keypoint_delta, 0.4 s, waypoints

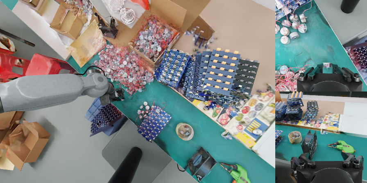R 160 508 -486, 32 59 74, 91 2 -40, 89. L -249 696 20, 6 98 -20, -94 -1 -34, 23. Camera 719, -21 97 9, 98 21 0

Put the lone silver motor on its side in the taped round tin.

L499456505513499504491499496
